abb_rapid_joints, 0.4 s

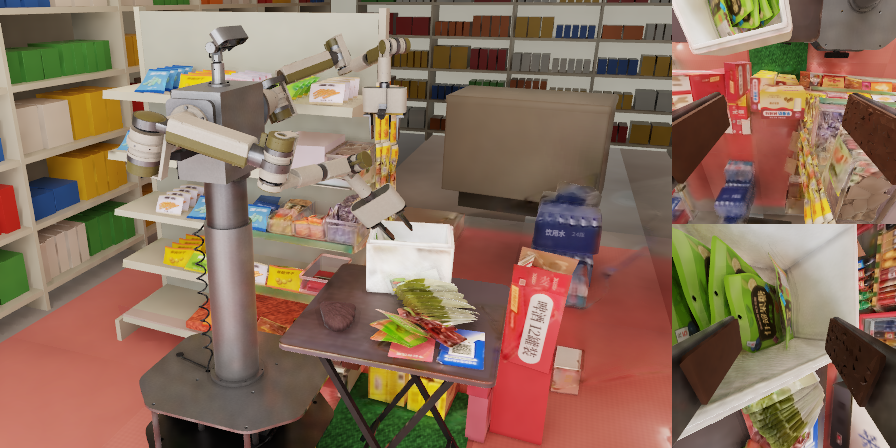R joints -16 97 -67 48 54 -18, 545 151 202, 50 42 -76, 81 7 58, 63. L joints 156 -35 96 -105 -107 -134, 419 385 458, 3 0 -100, -100 -1 -3, 84. Camera 990 -1678 909, -32 88 -34, 94 34 0
T_ROB_R: MoveAbsJ [-15.7,96.6,-67.0,47.6,53.8,-17.9], vmax, fine, tool0;
T_ROB_R: g_MoveTo 62.6;
T_ROB_L: MoveAbsJ [156.4,-35.0,95.7,-104.6,-106.5,-133.7], vmax, fine, tool0;
T_ROB_L: g_MoveTo 84.0;

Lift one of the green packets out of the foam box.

T_ROB_R: MoveAbsJ [-18.3,98.8,-65.6,37.7,53.9,-15.8], vmax, fine, tool0;
T_ROB_R: g_MoveTo 62.3;
T_ROB_L: MoveAbsJ [156.6,-35.1,95.9,-104.5,-106.3,-133.9], vmax, fine, tool0;
